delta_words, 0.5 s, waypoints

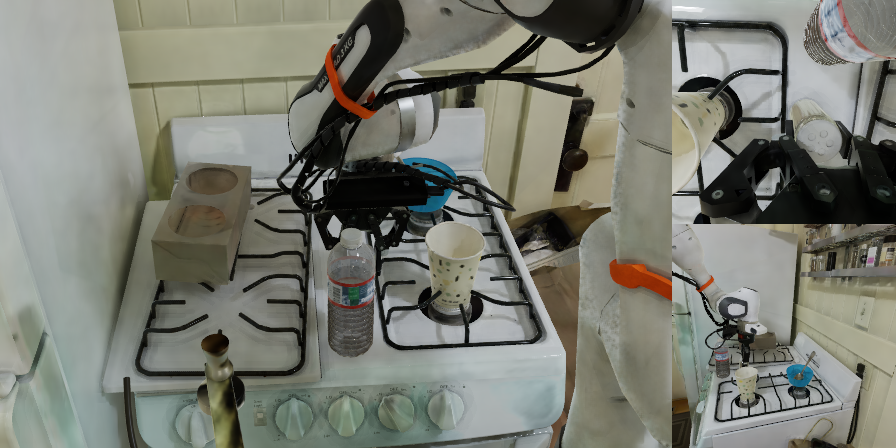R 35 667 850, 1 99 -10, -100 0 -7, 44. Camera 759, 0 57 82, 100 0 0

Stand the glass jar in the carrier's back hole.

R left 42 up 124 away 24 cw 3 close 40
